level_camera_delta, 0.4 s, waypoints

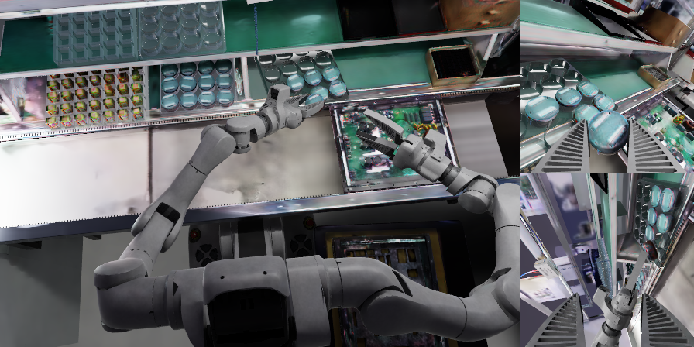R 274 1004 480, -77 12 62, -3 98 -22, 83. L 148 1134 626, 66 50 56, 75 -38 -54, 56. Camera 1252, -2 95 32, 100 2 0

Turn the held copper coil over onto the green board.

R500500500500500500499 L518455457497509448493
